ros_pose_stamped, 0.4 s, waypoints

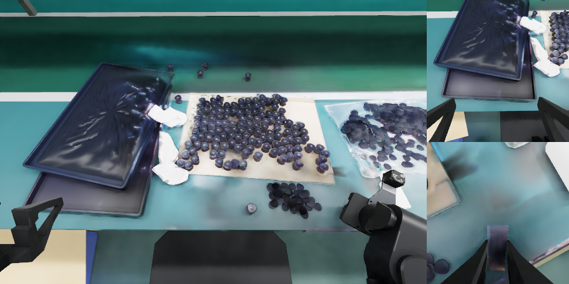R 298 -309 13, 32 -19 -93, -51 -86 0, 22. L 278 322 198, 71 0 -71, -1 -100 0, 100. Base. Camera 218 25 501, 49 1 -87, 0 -100 -1
right_pose: {position: {x: 0.2984, y: -0.3091, z: 0.0134}, orientation: {x: 0.946, y: -0.262, z: 0.183, w: 0.049}}
right_gripper: {position: 0.0219}
left_pose: {position: {x: 0.2779, y: 0.3221, z: 0.1984}, orientation: {x: -0.923, y: 0.003, z: -0.384, w: 0.001}}
left_gripper: {position: 0.0995}
base: {forward: 0.0000, left: 0.0000, turn_left: 0.000}

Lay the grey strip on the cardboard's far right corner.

right_pose: {position: {x: 0.3003, y: -0.3048, z: 0.0350}, orientation: {x: 0.955, y: -0.246, z: 0.160, w: 0.041}}
right_gripper: {position: 0.0158}
left_pose: {position: {x: 0.2783, y: 0.3214, z: 0.1999}, orientation: {x: -0.922, y: 0.007, z: -0.386, w: 0.003}}
left_gripper: {position: 0.0993}
base: {forward: 0.0000, left: 0.0000, turn_left: 0.001}
